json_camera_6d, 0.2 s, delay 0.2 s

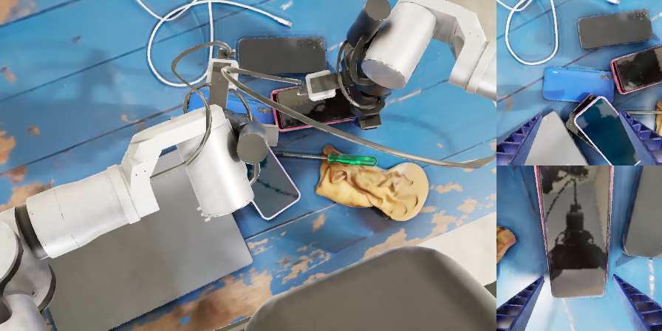R 188 -129 1005, -15 18 97, -17 -97 15, 94. L -36 -72 902, 4 -27 96, 100 8 -1, 103. Camera 997, 0 -16 -99
{"right": {"position": [0.188, -0.129, 1.005], "rotation": [-0.974, 0.147, -0.173, -0.174, -0.973, 0.153], "gripper": 0.094}, "left": {"position": [-0.036, -0.072, 0.902], "rotation": [0.076, -0.958, -0.276, 0.996, 0.083, -0.014], "gripper": 0.103}}

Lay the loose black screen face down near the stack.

{"right": {"position": [0.188, -0.128, 1.006], "rotation": [-0.973, 0.146, -0.177, -0.174, -0.973, 0.155], "gripper": 0.039}, "left": {"position": [-0.043, -0.082, 0.899], "rotation": [0.171, -0.942, -0.289, 0.981, 0.189, -0.033], "gripper": 0.103}}
